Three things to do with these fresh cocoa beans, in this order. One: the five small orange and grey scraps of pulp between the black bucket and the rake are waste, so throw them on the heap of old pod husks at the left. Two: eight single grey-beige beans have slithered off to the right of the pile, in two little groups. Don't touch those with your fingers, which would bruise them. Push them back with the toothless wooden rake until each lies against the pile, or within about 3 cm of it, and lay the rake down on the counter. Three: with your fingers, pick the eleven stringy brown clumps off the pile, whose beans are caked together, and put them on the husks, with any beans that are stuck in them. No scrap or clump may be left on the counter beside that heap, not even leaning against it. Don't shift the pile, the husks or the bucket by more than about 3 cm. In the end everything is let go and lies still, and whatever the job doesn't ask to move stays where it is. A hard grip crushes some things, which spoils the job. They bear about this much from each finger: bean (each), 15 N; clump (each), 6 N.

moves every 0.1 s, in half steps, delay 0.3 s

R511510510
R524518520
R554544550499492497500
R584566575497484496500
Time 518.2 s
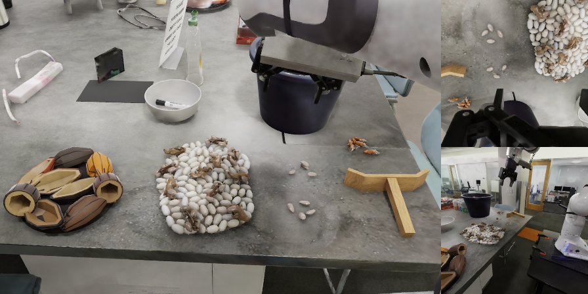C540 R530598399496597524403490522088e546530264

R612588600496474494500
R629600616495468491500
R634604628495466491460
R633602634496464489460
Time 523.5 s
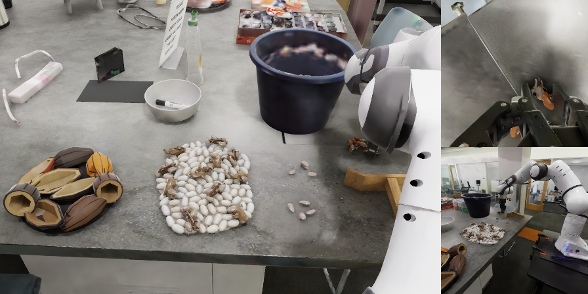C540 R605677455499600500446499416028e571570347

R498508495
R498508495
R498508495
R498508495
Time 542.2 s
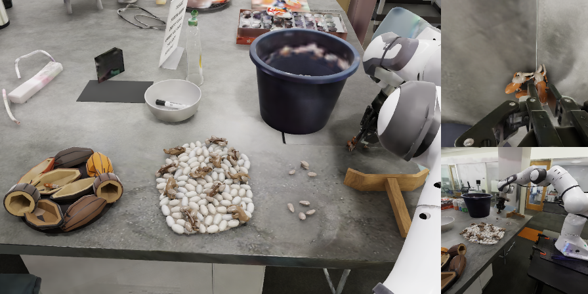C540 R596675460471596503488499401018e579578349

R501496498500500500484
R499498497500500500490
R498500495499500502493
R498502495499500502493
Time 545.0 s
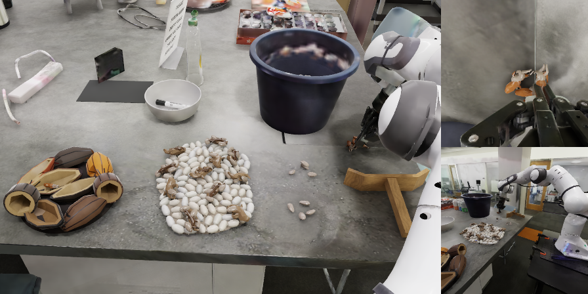C540 R596674460470595503488499401006e579577348

R504464502
R498424490
R492390480
R466384455499500497494
R441394432
R403430397498502495494
R378462369497504492494
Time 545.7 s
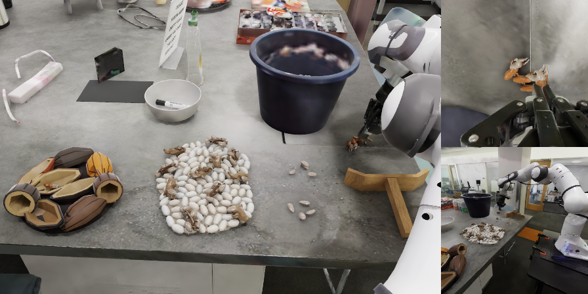C540 R596665459471596503489500401006e578572346

R357484362498506490494
R342498352495508491494
R327508361495508491494
R323504383500508491494
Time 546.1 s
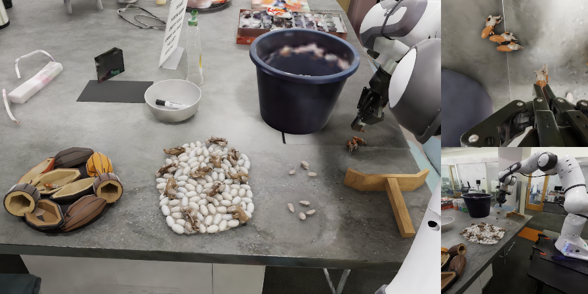C540 R584653449472596503492501400006e572556336

R322492413503508488494
R322482436504508486494
R322478456505508485494
R320476470505508485494
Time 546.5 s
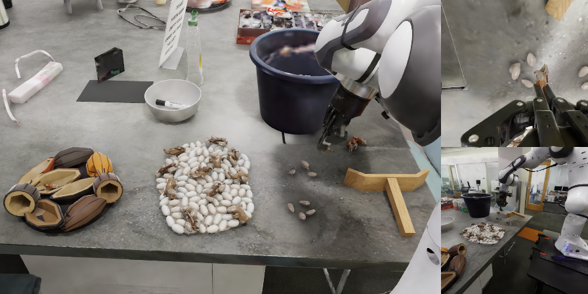C540 R557654429474597499492497400006e560541322

R321478481505508485494
R323478491508506484494
R321478499507506486494
R318478507507506486494
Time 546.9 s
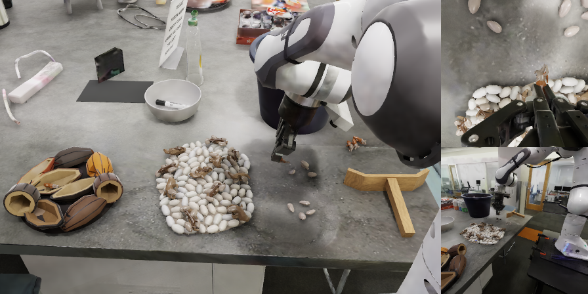C540 R528653419479598498491496400006e551536314

R315478512506506487494
R309478520507506490494
R303482528506506492494
R300486529504506491494
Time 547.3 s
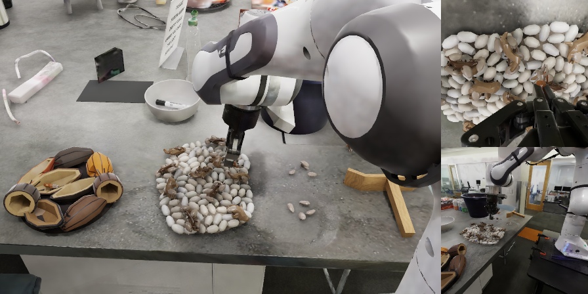C540 R501652412486599497491496400006e544535312

R296490529502506492494
R293490530500506491494
R290490531499508493494
R290492533500508491494
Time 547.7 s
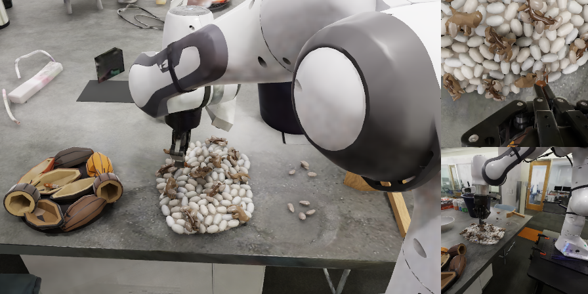C540 R473649409492600500491499400006e537538315

R299496536502508492494
R308502537502508492494
R346520540501510494494
R379534545503510495494
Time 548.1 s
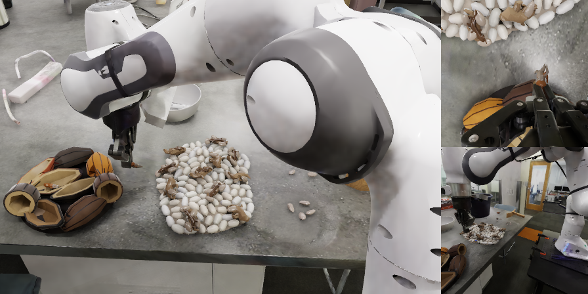C540 R445647406497600499492499400006e527545324

R415562548504510497494
R438584548504510497494
R458580542504510497494
R468568540505510498494
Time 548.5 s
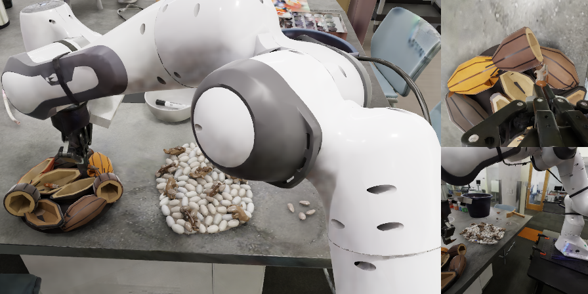C540 R423649404499600498493498400006e515556331

R473542538506510501494
R476518537508508502494
R478506536510508502521
R478500536511508501521
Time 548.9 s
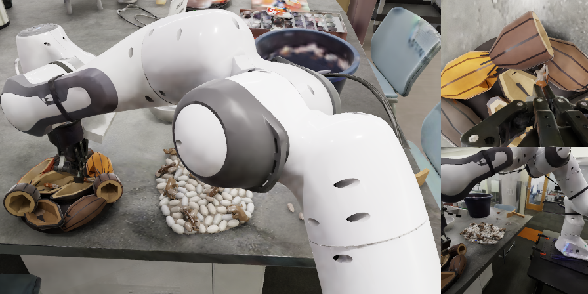C540 R420660405501600495492495400006e511563335

R479502534511508501520
R480502533509508500510
R481504526508506502500
R483504521505504503500
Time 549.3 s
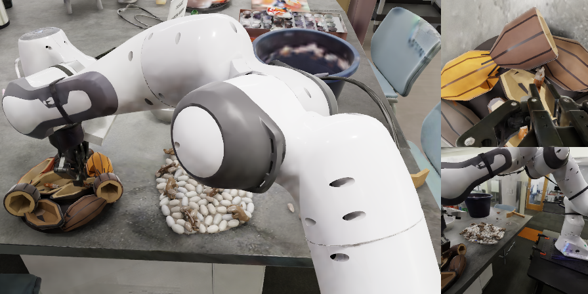C540 R419661406501600496491496400021e510565336

R491502514
R497500507
R501498503
R503496499
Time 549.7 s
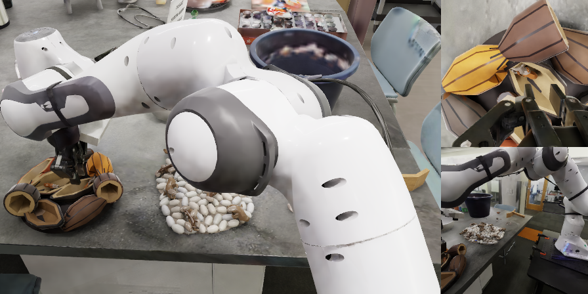C540 R417662409500600499489499401026e509567336

R504498497
R502498496
R502498496
R502498496
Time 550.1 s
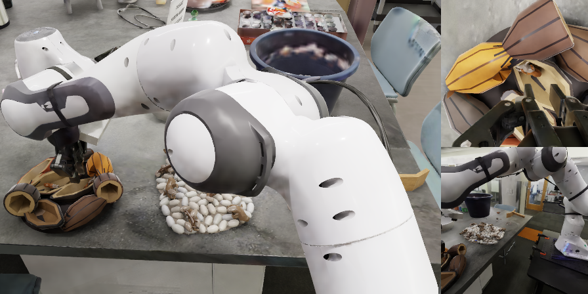C540 R417662410500600500488500401026e508567337

R504498497
R504498497
R504498497
R504498497
R504498497
R504498497
R504498497
R504498497
R504498497
R504498497
R504480497
R504464497
R516430499
R532406498
R572412501496502498500
R608432505496504500500
R652466506494506504500
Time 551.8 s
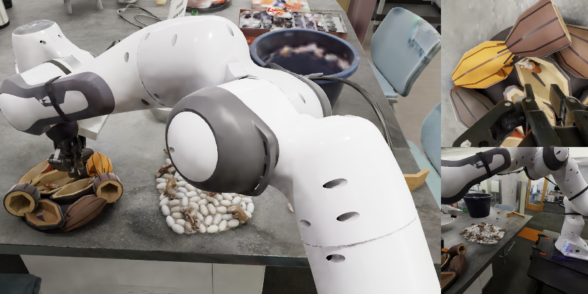C540 R417657411500600501488501401026e510565336

R682492504494506504500
R695506504495506506500
R699510501497506507500
R693508499498504508500
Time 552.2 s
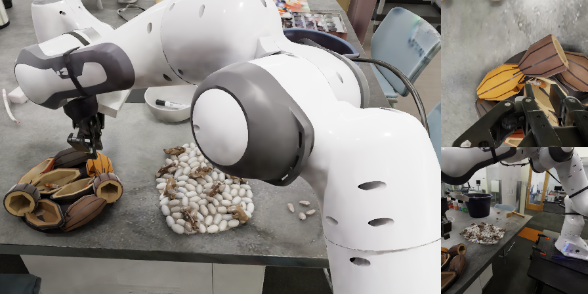C540 R432647415501600502485502401026e518556332

R689504499499504506500
R685500501501504507500
R684498505501504507500
R682498509502504510500
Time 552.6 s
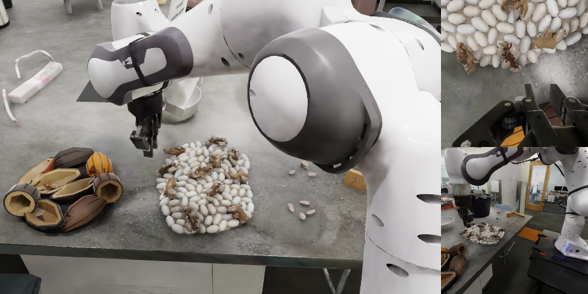C540 R463649419499600501480500402026e531545327

R680498512502506510500
R676498517502506510500
R672498520503504508500
R669498527504504511500
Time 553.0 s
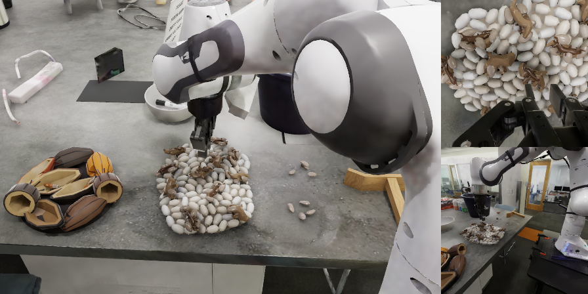C540 R494650421498600500476500403026e541539320

R666500532504504511500
R665500540504506511500
R664500547504506511500
R661500556504504511500
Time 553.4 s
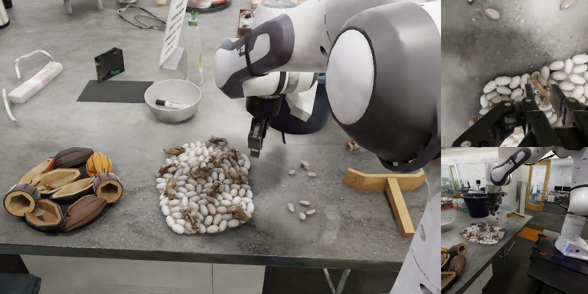C540 R524651424497600501471500404026e547537316

R660502569504504511500
R658506588504502511500
R656512600501502512500
R649516619499500511511
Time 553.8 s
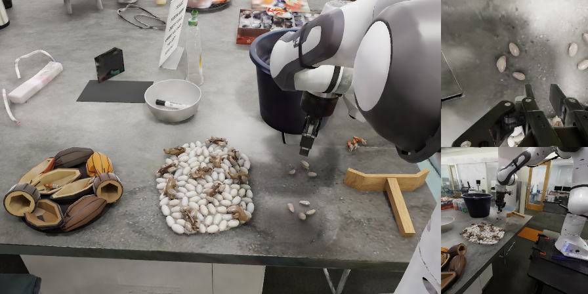C540 R553652426495600502466501406026e554537316

R644518635498500513511
R633518649498500513509
R628520660498500513500
R604528649499498511500
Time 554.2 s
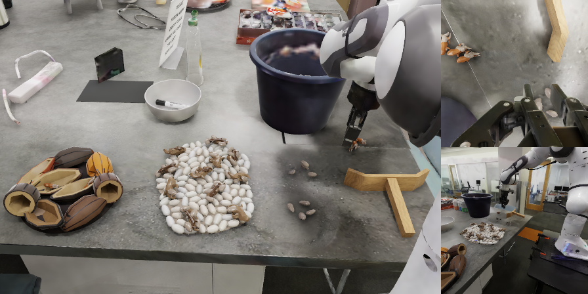C540 R580651436495600504463502407033e562543324

R585536633501498512500
R552558604500498509500
R529576580501496507500
R508576557501496507500
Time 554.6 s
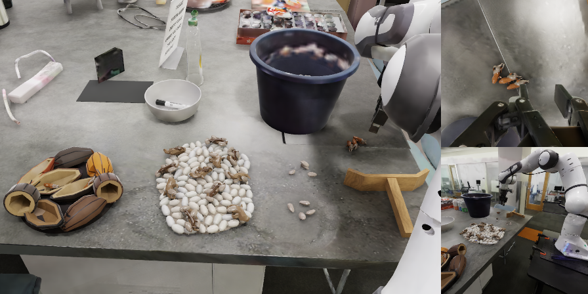C540 R600652452493600504460500408038e571557337

R496568540500494504500
R494542532500494504500
R491522529503494504500
R492508527503494504500
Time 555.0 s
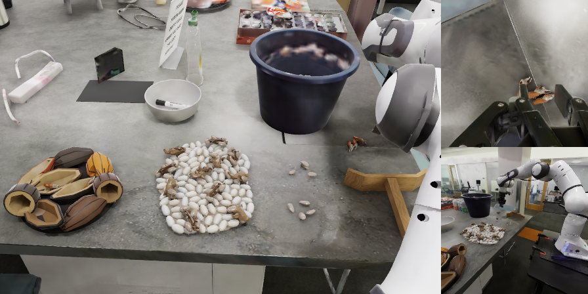C540 R606662460491600503459499409038e575570346

R492504523503494504500
R492506523503494504500
R491510520501494503500
R491510518
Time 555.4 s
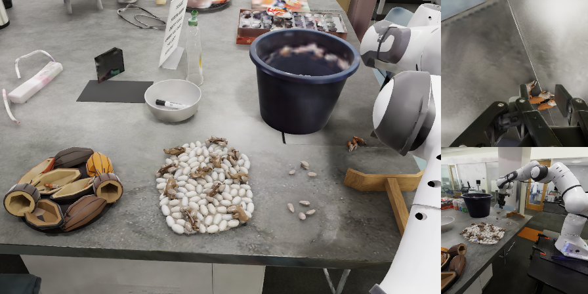C540 R606665461490599503459499409038e576573347

R493504514
R498498510
R499492506
R501492503
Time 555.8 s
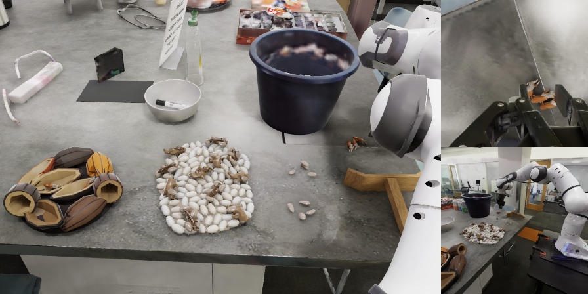C540 R605666463490599503461499408038e576575348

R500494500
hold
R500502496
R500502496
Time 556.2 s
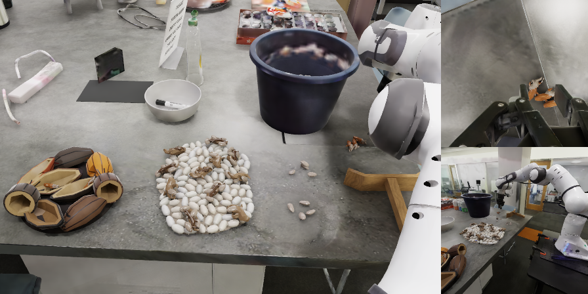C540 R605666464489599504462499407038e576577349

R500502496
R500502496
R500502496
R500500496
R500500496
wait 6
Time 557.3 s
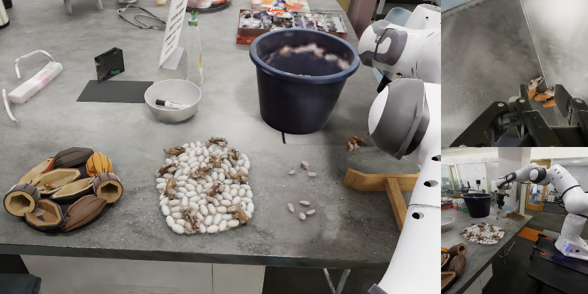C540 R605666464489599503462499408038e576577349

R498508499
R497520501
R495538502
R494550504
R495550506
R496546509
R497540512
R496534514
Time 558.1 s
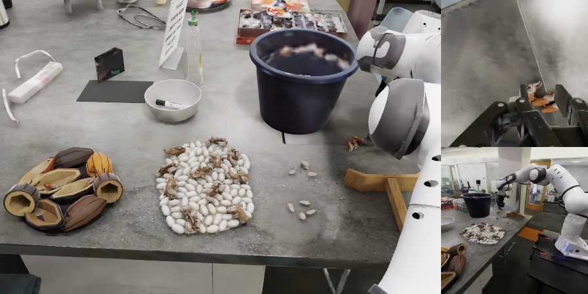C540 R604670463489599503462498408038e576577349

R498526514
R498518514
R498512514
R498510514
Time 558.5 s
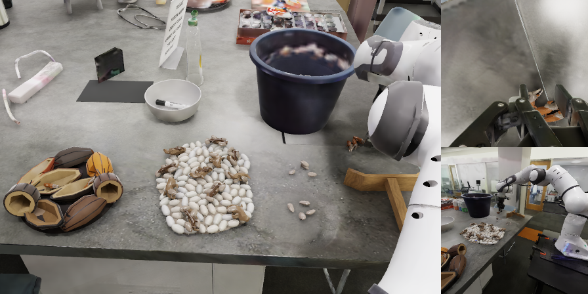C540 R603675462489599502462498408038e576578350

R498510514503500499481
R498510514503500499481
R498510513503500499484
R499508511503500499494
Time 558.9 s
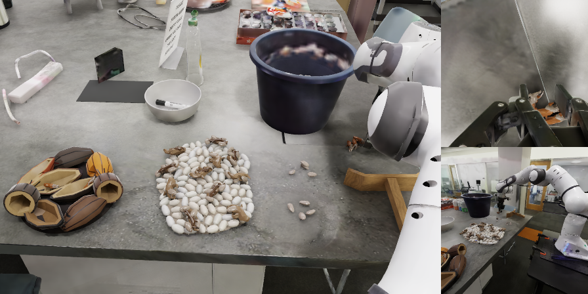C540 R603676463489599503461498408036e576578350

R500504509
R501500507
R502500505
R500500504
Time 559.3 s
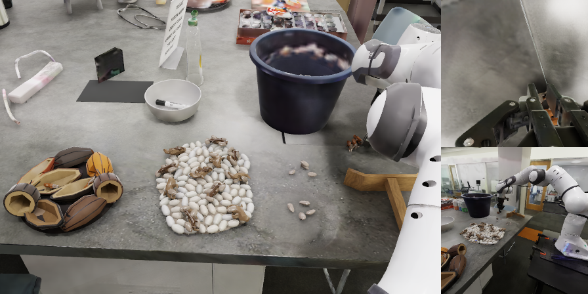C540 R603677464489599504462499408018e576579350

R501500503
hold
hold
R501500498500500500481
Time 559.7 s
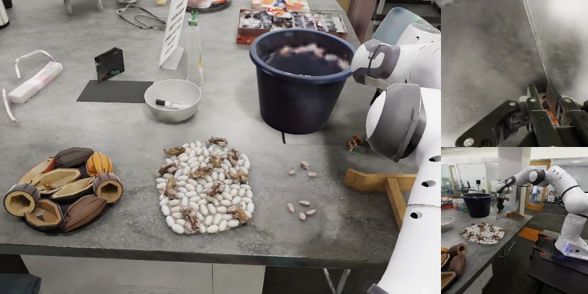C540 R603677464489599504462500408018e576579350

R501500498500500500481
R501500498500500500484
R500502496497500501495
R498504495
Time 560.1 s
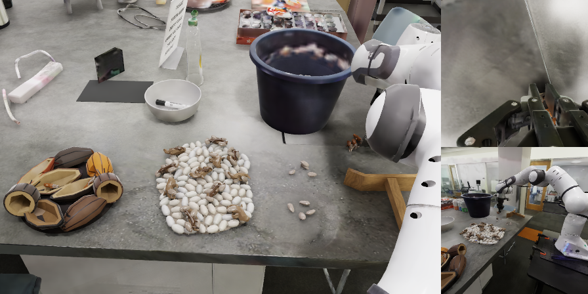C540 R603677465489599505462500408010e576580351

R498502495
R498500495
R498500495
R500500496
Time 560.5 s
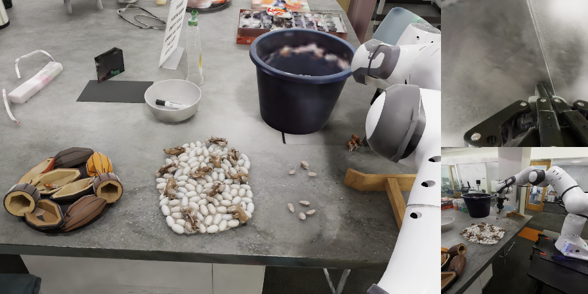C540 R603677465489599505462500408000e576580351

R500500496
hold
hold
hold
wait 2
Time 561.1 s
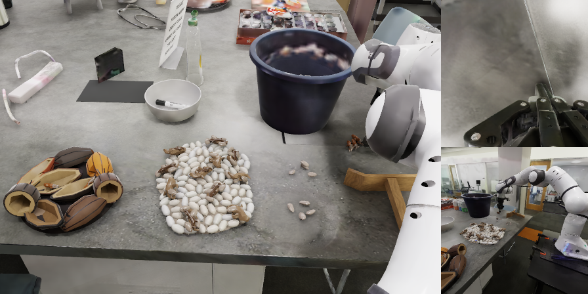C540 R603677464489599504462499408000e576580351

R510500498
R520500496500500496500
R529500494498500495500
R537500493497500492500
R541500493498500490500
R541500493498498490500
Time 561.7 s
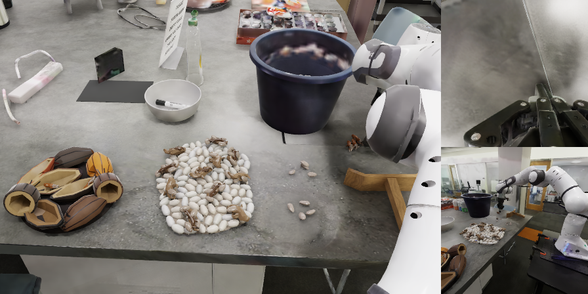C540 R604677464489599503461499408000e576580351

R531498495498498490500
R524500496499498493500
R516484499499498493500
R513470500
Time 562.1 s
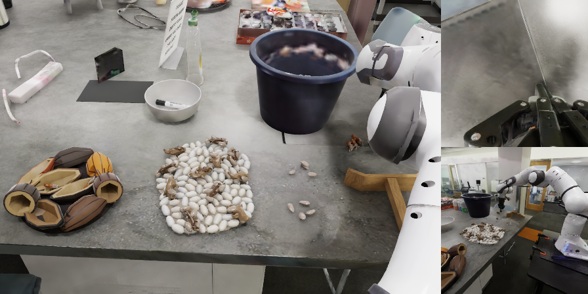C540 R607677463491600502461499408000e577581351

R501448503499506493540
R488428506499514493540
R480430504497518492537
R478438500497518492527
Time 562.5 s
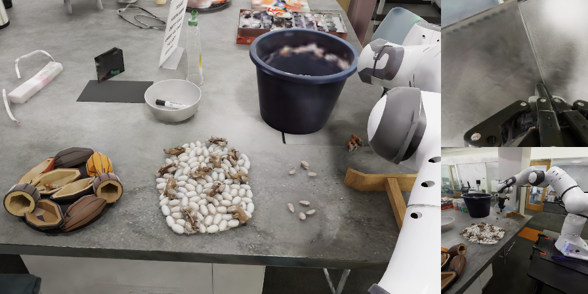C540 R608676463491600502461499408001e577581351

R486456496497514492517
R497474492497510492508
R505484489497508492500
R510486489497506492500
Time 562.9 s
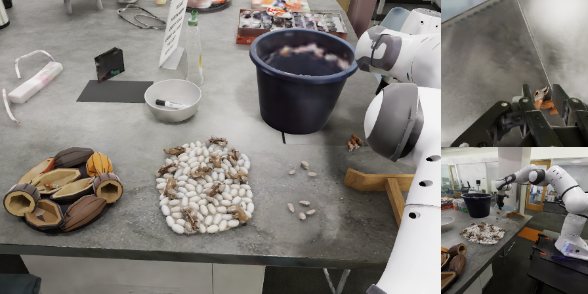C540 R605668465492600503455499410036e575579350

R508486488499504493500
R507486490499504493500
R504488491498504495500
R502490490
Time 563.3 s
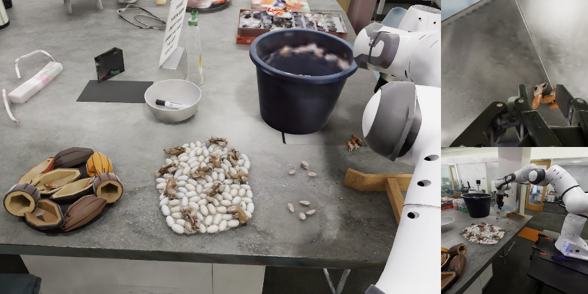C540 R605667465493600502453499411040e574578350

R500494491
R499498493
hold
hold
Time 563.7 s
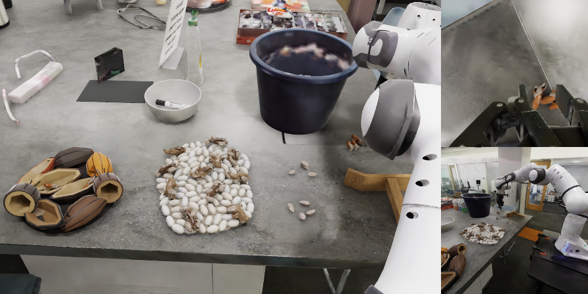C540 R605666464495600502452499412040e574577350

R501504503
R502502505
R502502505
R501500507
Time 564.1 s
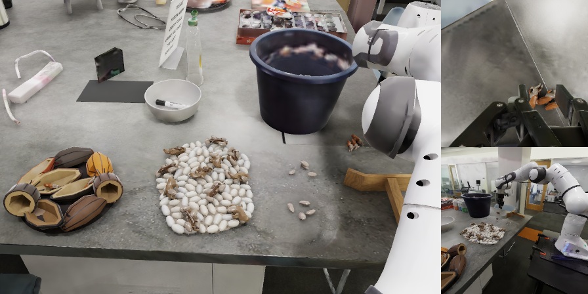C540 R605665463495600501452498412040e573576350

R502500505
R500502504
R500502504
hold
hold
